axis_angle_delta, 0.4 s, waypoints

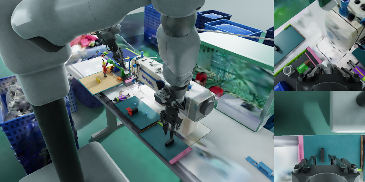R 338 -374 72, 0 -1 -100, -1 100 -1, 33. L 456 112 142, 35 -21 -91, -65 -76 -7, 22. Camera -124 -763 711, 50 65 -58, 80 -61 0

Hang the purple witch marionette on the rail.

right rotation: 1.00 0.06 0.02 0.1; gripper: 3.2
left position: 6.6 6.1 -0.2; rotation: -0.76 0.42 -0.50 4.7; gripper: 1.4
